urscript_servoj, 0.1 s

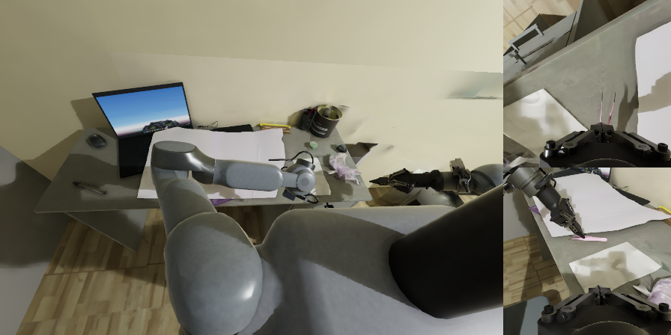R joints 35 -21 -83 103 51 3 -66, 334 -348 153, 33 75 -57, 91 -41 0, 0. L joints -5 -65 69 -113 70 -19 67, 422 -80 39, 49 -27 -83, 49 87 0, 1. Camera -13 203 726, 58 -12 -80, -7 -99 10
servoj([0.6099, -0.3733, -1.4506, 1.7948, 0.8845, 0.0483, -1.1499]) # right
rq_move(255) # right
servoj([-0.0859, -1.1423, 1.2046, -1.9673, 1.2219, -0.3320, 1.1755]) # left
rq_move(252) # left

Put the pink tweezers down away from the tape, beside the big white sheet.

servoj([-0.0816, -1.1194, 1.2107, -1.9896, 1.2318, -0.3260, 1.1760]) # left
rq_move(255) # left
